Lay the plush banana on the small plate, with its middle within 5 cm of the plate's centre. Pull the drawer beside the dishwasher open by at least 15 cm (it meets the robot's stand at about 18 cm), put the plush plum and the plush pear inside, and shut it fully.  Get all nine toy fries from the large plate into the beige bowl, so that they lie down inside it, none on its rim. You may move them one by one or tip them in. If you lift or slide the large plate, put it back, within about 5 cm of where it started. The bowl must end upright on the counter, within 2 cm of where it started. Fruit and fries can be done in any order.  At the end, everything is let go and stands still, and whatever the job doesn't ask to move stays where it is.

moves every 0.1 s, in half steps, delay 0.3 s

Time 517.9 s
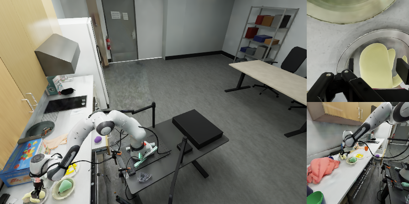C535 R301790373474595483502483401066e408684445

R504474502
R511450507
R531418517501494502522
R549396528503486500522
R568412533508472501520
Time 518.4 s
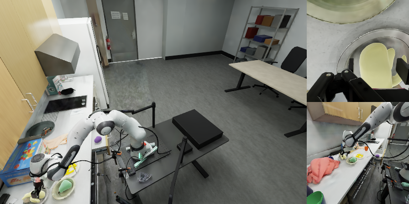C535 R301788373474595483502483401066e409683446

R584436536513460500510
R588466536516452501500
R585488535517448499500
R580496534518446497500
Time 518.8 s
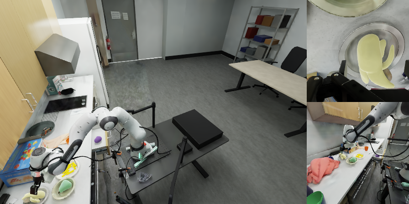C535 R305775375472594482509484402087e415676450

R571496533516446495500
R567494531518446491500
R566490530519448488500
R565490528519448485500
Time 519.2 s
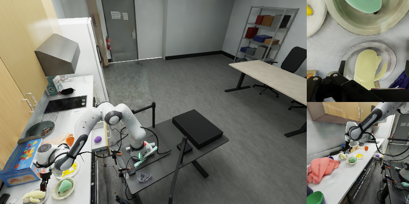C535 R316772379475595483532492406087e422669454

R561488526518448484500
R560490525518450484500
R553490522515454483500
R541490517512462486500
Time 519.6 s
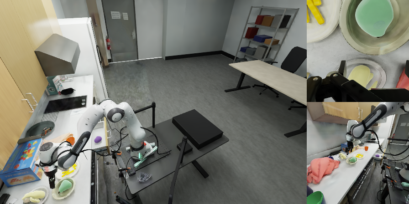C535 R326772383483598487554499416087e426666457

R534490514510468487500
R529492511509472488500
R525492509509474488500
R521492507507476489500
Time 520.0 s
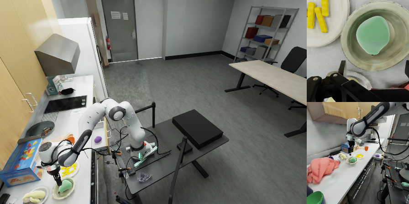C535 R333771386491599493570501428087e428664459

R512490506507480492500
R512488506507482492500
R512488506507482492500
R510488503504482492500
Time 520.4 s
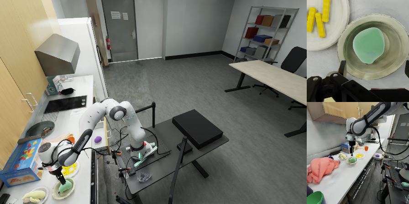C535 R338772387495600497577501436087e429664459

R503488500502486493500
R499488498501490494500
R496490498501492494500
R495490496501494494500
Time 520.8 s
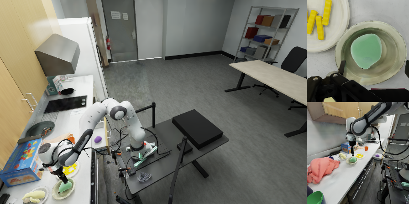C535 R340772388498600499581502441087e429663459

R493488498499494496500
R492490496
R494494495
R496500495
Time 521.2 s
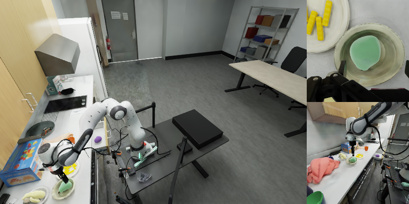C535 R341771389499600500582501443087e429663459

R499504493
R499508493
R499508493
R499506496
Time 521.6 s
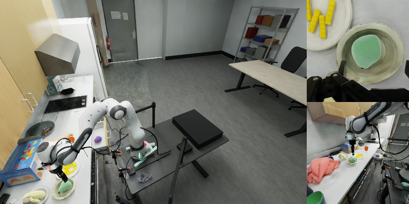C535 R340769389499600500583501444087e429663460

R499502496
hold
hold
hold
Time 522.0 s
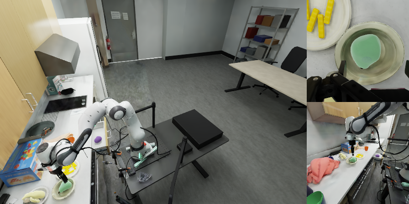C535 R340770388500600500583500444087e428664459

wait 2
R497522502501506502500
R494544505501514502500
R491566507501520502500
R488582507501522502500
R489580506501518502500
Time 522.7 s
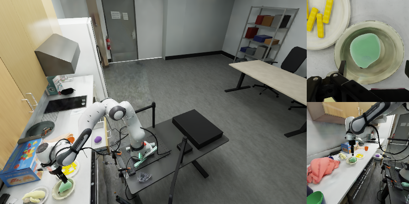C535 R340771388501600500583499444087e427664459

R492572503501514504500
R497560502501510504500
R497554502501506504500
R500550503502506506500
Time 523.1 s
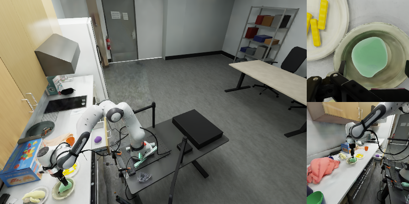C535 R338781389502600500578498438087e423667457

R498550504502504506500
R499534506502504506500
R499516506502504506500
R499504506502504509460
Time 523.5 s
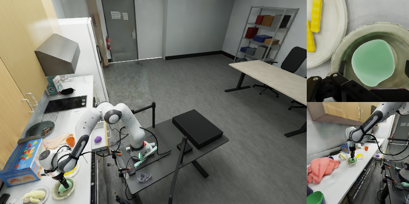C535 R338789388503600499577497436087e420669455

R499500506502504509460
R499500506503502508460
R502500506503502508460
R502500506503502508460
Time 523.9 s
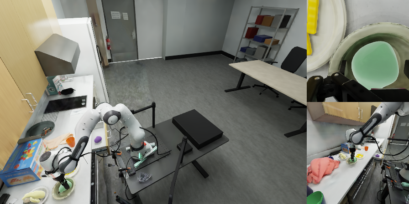C535 R338791388503600499576497436080e419670455

R502500506503502508460
R503500508502502506460
R505500509501502504460
R505498509
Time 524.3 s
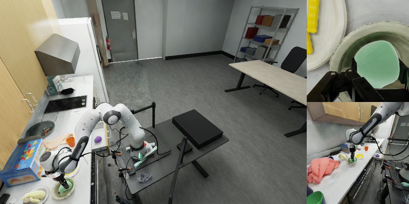C535 R338792388502600499576498435057e419670455

R503498508
R504498505
hold
R502480506
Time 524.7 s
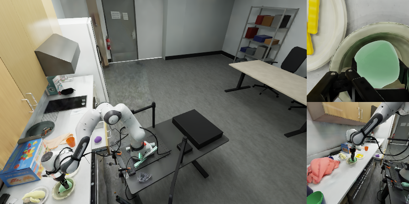C535 R338792389500600500576500435057e420670455

R503462510
R505434519
R510412525
R514410527
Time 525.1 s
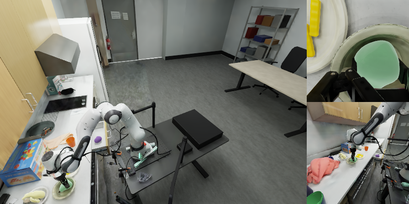C535 R338791389500600500576500434057e421669455

R516418528
R516448521501498494490
R513472513499496493490
R511492507498496491490
